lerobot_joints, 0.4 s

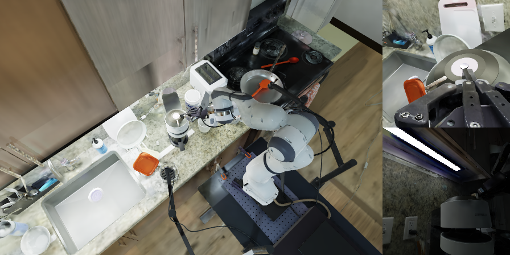R joints -5 -17 10 -153 113 137 65, 511 149 344, 64 67 -37, 57 -74 -35, 0. Camera -83 552 1556, 37 -29 -89, -63 -77 -1
{"j1.pos": -4.8, "j2.pos": -16.7, "j3.pos": 9.9, "j4.pos": -153.3, "j5.pos": 113.0, "j6.pos": 137.4, "j7.pos": 65.2, "grip.pos": 0}

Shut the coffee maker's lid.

{"j1.pos": -4.3, "j2.pos": -15.1, "j3.pos": 10.4, "j4.pos": -155.1, "j5.pos": 117.2, "j6.pos": 136.8, "j7.pos": 60.3, "grip.pos": 0}
